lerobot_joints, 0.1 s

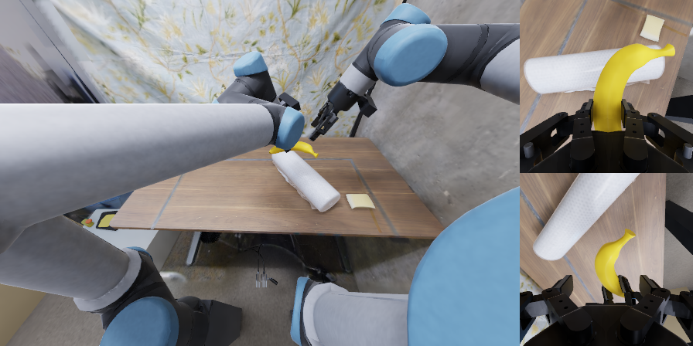R joints -197 -96 98 -92 -65 90, 500 -151 360, 13 40 -91, -96 29 -1, 85. L joints -219 -86 103 -129 -102 27, 508 -59 296, 15 -40 -91, -93 -36 0, 33. Camera 37 15 630, 69 3 -72, 3 -100 -2
{"right_j1.pos": -196.6, "right_j2.pos": -95.7, "right_j3.pos": 97.6, "right_j4.pos": -92.3, "right_j5.pos": -65.2, "right_j6.pos": 90.2, "right_grip.pos": 100, "left_j1.pos": -219.3, "left_j2.pos": -85.9, "left_j3.pos": 102.8, "left_j4.pos": -128.9, "left_j5.pos": -102.4, "left_j6.pos": 27.3, "left_grip.pos": 38}

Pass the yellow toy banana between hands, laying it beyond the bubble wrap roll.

{"right_j1.pos": -196.7, "right_j2.pos": -95.7, "right_j3.pos": 97.8, "right_j4.pos": -92.4, "right_j5.pos": -65.1, "right_j6.pos": 90.0, "right_grip.pos": 100, "left_j1.pos": -220.1, "left_j2.pos": -86.5, "left_j3.pos": 100.8, "left_j4.pos": -126.4, "left_j5.pos": -102.1, "left_j6.pos": 26.6, "left_grip.pos": 0}
